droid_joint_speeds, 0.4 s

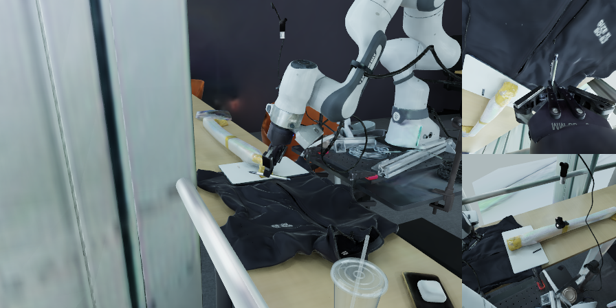R joints 41 38 -29 -115 6 157 62, 626 100 109, 18 -19 -97, 76 65 1, 9. Camera 1060 985 534, -31 -88 -35, -94 33 0

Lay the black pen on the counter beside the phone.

[0.00, -0.09, 0.21, -0.09, -0.16, 0.17, -0.42, 1.00]
